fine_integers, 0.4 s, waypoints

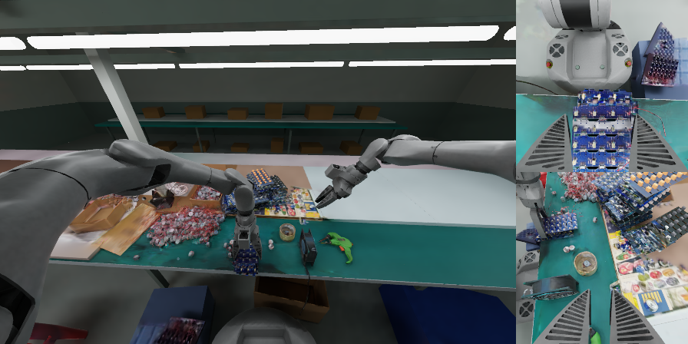R 565 -272 210, 11 46 -88, 97 -23 0, 32. L 393 75 52, -21 0 -98, 2 100 -1, 107. Base. Camera 48 24 726, 84 0 -54, 0 -100 -1
56511,-27162,21040,-21856,-17251,-5450,3237,39268,7499,5191,-256,-29327,77,10682,0,0,0

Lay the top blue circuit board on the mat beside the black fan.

56525,-27158,21046,-21864,-17223,-5470,3170,39268,7503,5190,-246,-29328,83,8961,0,0,3
